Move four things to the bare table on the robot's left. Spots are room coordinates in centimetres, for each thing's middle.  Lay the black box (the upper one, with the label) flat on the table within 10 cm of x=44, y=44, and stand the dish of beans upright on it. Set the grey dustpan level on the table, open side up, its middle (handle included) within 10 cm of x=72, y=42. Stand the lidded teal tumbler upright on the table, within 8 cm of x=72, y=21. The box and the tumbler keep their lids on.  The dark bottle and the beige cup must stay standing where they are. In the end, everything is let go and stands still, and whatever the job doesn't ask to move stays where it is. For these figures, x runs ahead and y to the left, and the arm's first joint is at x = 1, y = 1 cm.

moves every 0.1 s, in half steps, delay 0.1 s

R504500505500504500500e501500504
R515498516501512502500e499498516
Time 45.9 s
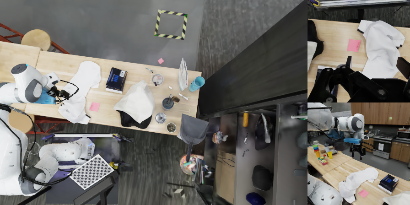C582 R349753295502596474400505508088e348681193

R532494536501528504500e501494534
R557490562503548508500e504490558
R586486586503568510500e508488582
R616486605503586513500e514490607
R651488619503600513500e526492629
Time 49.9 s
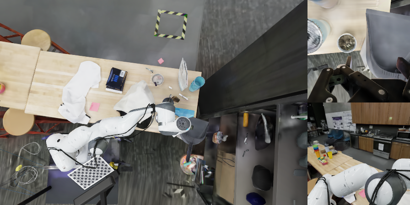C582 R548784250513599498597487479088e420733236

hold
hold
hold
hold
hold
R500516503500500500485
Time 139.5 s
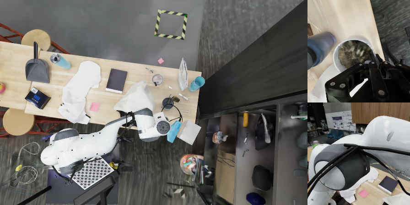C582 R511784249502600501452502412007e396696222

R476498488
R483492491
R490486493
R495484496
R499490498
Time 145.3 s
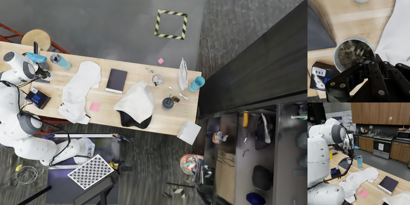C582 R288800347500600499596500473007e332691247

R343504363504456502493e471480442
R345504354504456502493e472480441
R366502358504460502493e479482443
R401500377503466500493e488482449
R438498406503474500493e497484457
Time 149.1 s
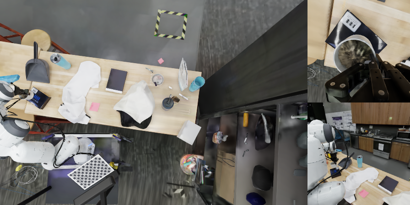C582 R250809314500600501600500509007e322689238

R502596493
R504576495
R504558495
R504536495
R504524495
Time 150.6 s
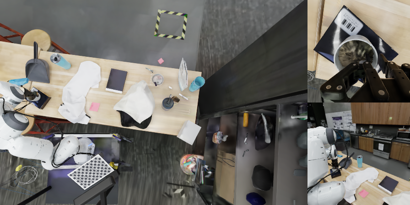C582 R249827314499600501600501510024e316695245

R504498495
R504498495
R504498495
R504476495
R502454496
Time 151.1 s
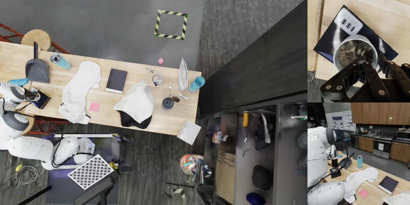C582 R249828314499600501600501510024e316695245

R502426499
R502402496
R502384496
R502374496
R500370497496500498536
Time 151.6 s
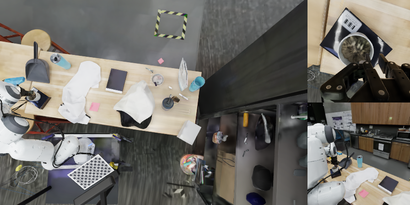C582 R250818314498600502600502510024e319691241

R499370498496500498536
R497406500496500498533
R496442501497500500524
R494474499496500498516
R494492499496500498507
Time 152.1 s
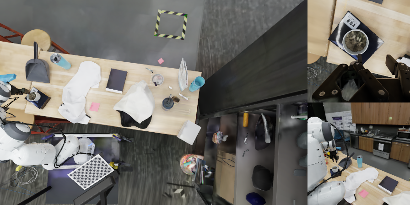C582 R250798314498600502600502509056e326686234

R494494499
R493494500
R492494503
R491494504
R491498504
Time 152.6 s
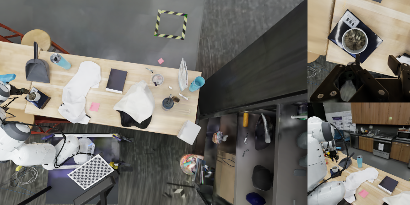C582 R251797313499600501600501509060e326686233

R492502503
R496504501
hold
hold
hold
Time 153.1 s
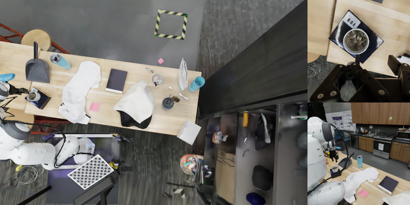C582 R250798314500600501600500510060e325687234

hold
hold
hold
hold
hold
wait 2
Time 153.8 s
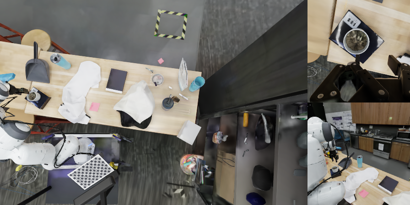C582 R250798314499600500600501509060e325687234

hold
hold
hold
hold
hold
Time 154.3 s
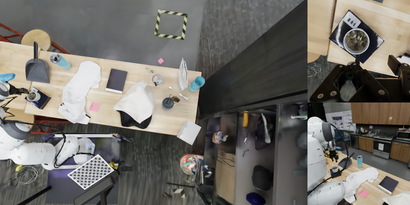C582 R250798314499600500600501509060e325687234

done
